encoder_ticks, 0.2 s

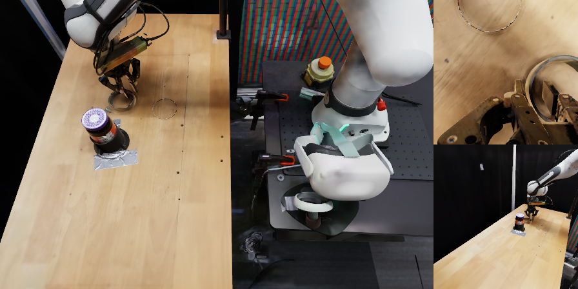R joints -8 47 -2 -87 13 120 27, 639 -68 28, -20 20 -96, 71 70 0, 29. Camera 320 480 745, 3 -46 -89, -100 -7 0
1959,2580,2028,1054,2201,3415,2358,29

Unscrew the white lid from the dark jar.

1972,2500,2025,1029,2180,3371,2340,70
